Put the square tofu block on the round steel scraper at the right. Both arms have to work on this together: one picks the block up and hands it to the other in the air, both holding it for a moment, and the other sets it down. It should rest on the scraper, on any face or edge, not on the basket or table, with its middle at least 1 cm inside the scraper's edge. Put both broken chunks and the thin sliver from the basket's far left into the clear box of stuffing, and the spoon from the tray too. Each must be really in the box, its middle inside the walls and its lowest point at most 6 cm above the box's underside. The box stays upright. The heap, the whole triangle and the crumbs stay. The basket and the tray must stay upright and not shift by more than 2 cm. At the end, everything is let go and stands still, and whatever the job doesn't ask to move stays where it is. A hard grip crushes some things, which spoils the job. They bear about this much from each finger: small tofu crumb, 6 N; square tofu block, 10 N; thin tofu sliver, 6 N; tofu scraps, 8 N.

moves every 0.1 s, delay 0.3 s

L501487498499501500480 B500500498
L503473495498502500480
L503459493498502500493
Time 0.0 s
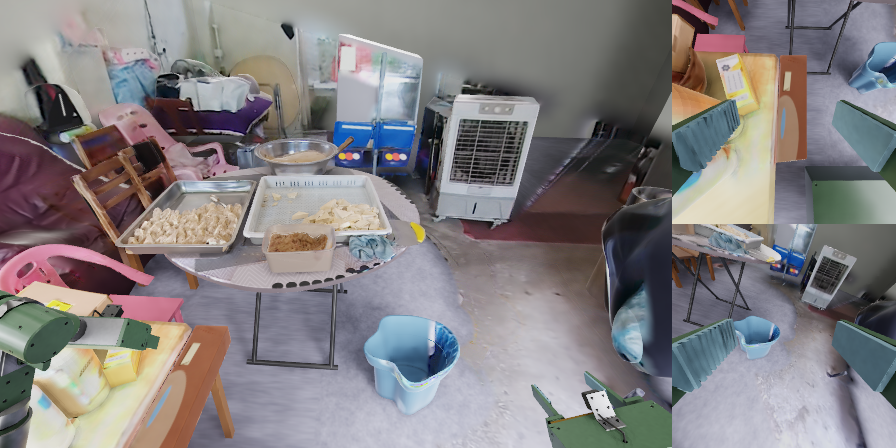C531 R604632338502536593595471509086e627647201 L403633358500584555600501498086e391646286 E500530

L504450492497502499500e404431542
L499447492496504502500e413418540
L499447492497504502500
L500455493498503501500
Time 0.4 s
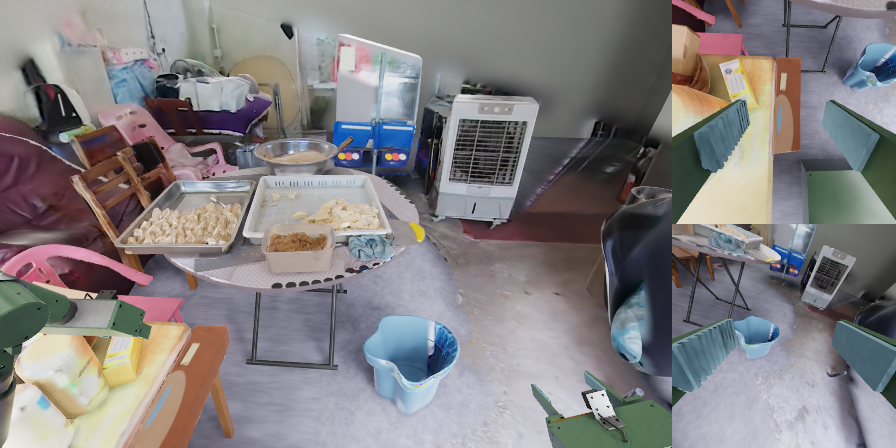C531 R604632338502536593595471509086e627647201 L405621356503586551600499496068e381635297 E500530

L502464494498502500500e476449517
L502480497e485470508
L500493500
hold
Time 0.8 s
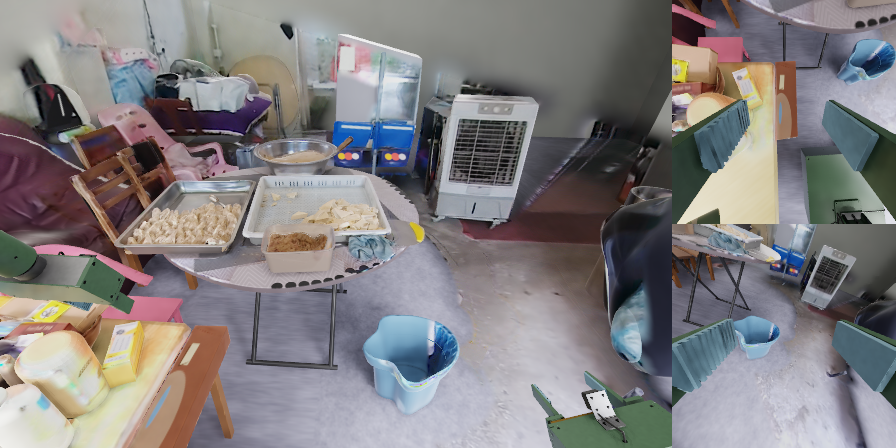C531 R604632338502536593595471509086e627647201 L405602352504589546600499492067e358608310 E500530

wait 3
B505501499
B510502497
B515503495
B518504495
B519504494
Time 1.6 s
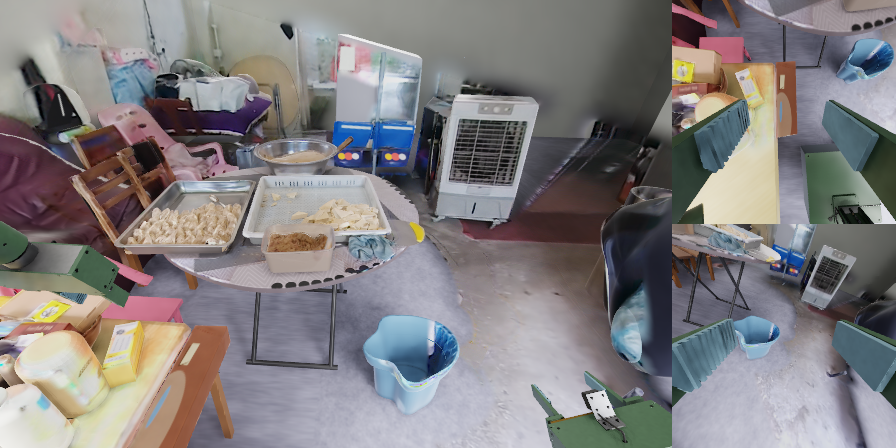C531 R604632338502536593595471509086e627647202 L405598352504589546600500492067e355601312 E500530

B519504494
B518504493
B518505493
B518505494
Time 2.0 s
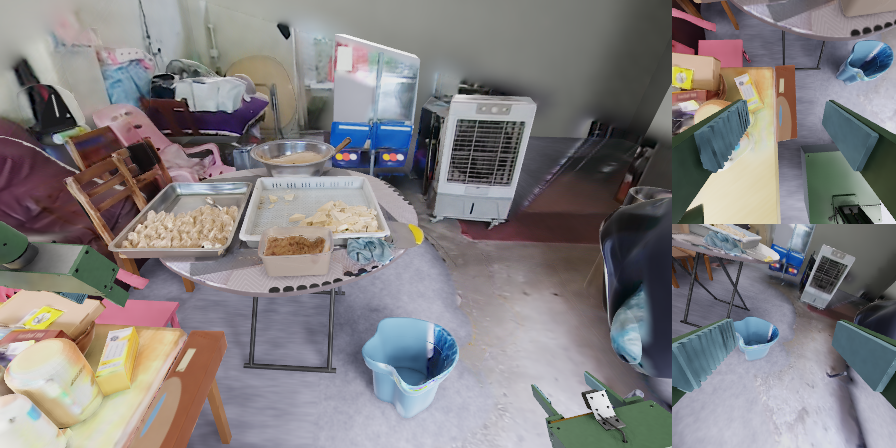C530 R600630334502536593595471509086e623644198 L401596349504589546600500492067e351599308 E500530

B519505494
B519505494
B519504494
B519504493
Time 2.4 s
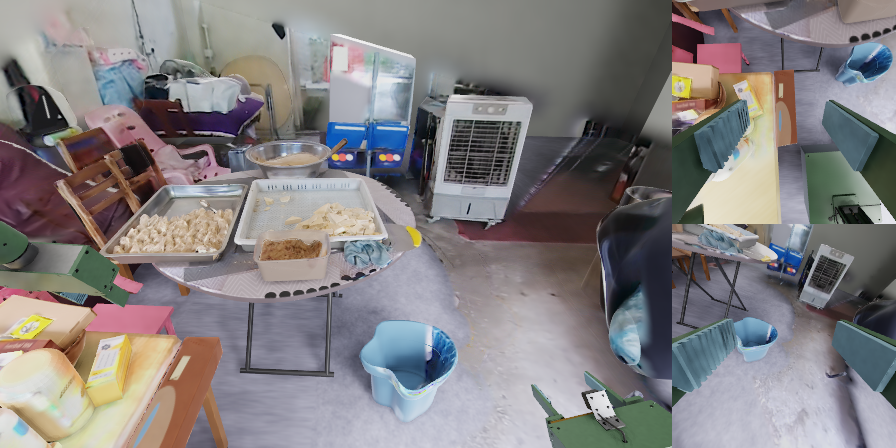C531 R601632338503536593595471509086e624647201 L402599352504589546600500492067e352601312 E500530

B519504493
B519505493
B519505494
B518505494
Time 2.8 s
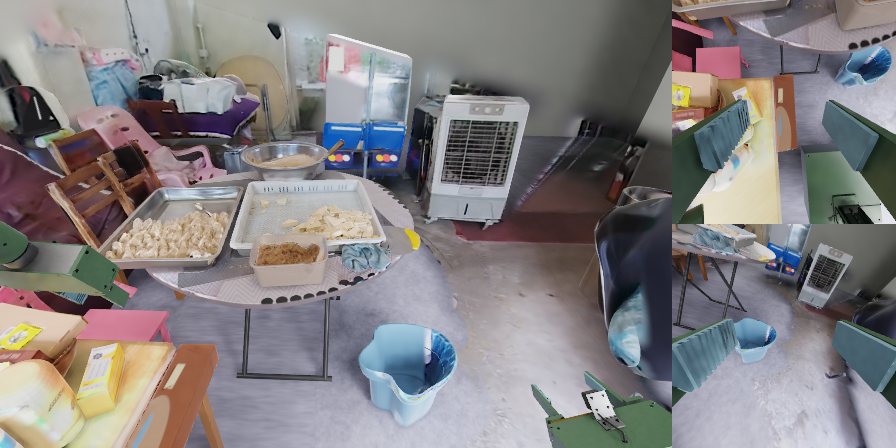C531 R603634335503536593595471508086e624649199 L404600351504589546600500491067e353603311 E500530

B518505494
B518504494
B519504493
B519504493
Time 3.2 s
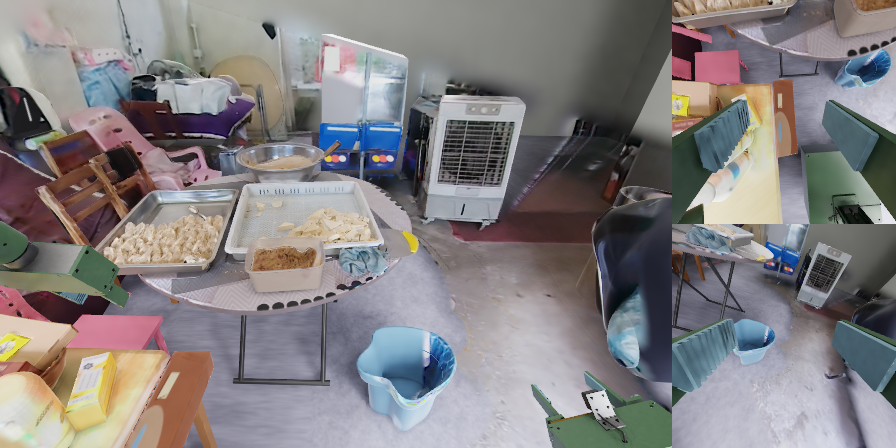C530 R602632337504536593595471508086e623647200 L403598353505589546600500491067e352601314 E500530

B519505493
B519505494
B519505494
B519505494
